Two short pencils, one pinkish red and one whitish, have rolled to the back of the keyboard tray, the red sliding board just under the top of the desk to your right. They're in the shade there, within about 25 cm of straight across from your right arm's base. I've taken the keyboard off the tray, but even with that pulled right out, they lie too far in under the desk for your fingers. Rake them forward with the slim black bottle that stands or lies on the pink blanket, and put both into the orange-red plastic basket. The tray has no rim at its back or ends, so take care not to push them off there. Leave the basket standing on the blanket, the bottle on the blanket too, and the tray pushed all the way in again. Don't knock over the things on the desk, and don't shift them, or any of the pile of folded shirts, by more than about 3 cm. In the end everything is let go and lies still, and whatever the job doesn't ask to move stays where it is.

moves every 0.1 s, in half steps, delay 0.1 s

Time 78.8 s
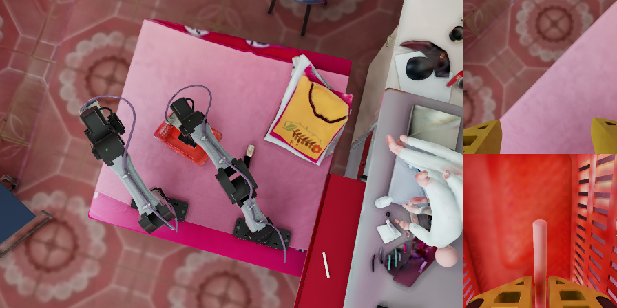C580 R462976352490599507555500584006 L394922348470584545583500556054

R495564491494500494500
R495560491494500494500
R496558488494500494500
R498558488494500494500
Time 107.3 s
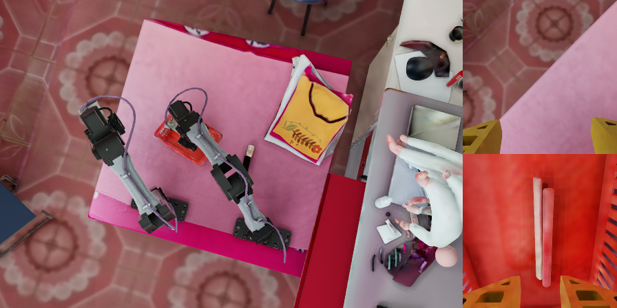C580 R463981348498600499555502584021 L394922348470584545583500556054

R527360508518526499500
R544380501522536499500
R554394503524542498500
R574414494523550497500
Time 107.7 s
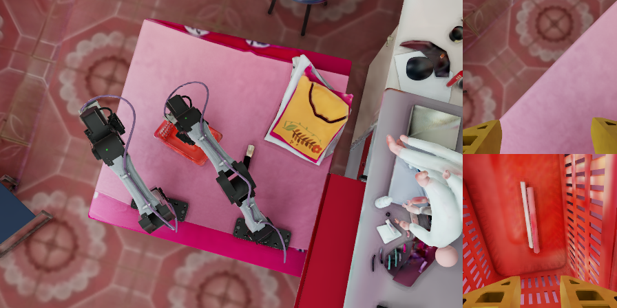C580 R464965351497600508563496578021 L394922348470584545583500556054

R590432486520554494500
R598450479519558492500
R597456482521558493500
R595458483524558494500
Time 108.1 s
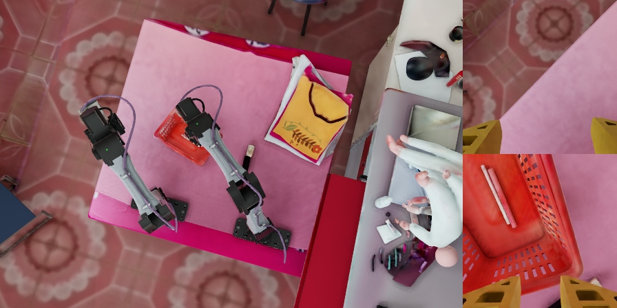C580 R475957349503599516580488559021 L394922348470584545583500556054

R593460486527558495500
R594462488529558496500
R593466486529558496500
R594470485531556495500
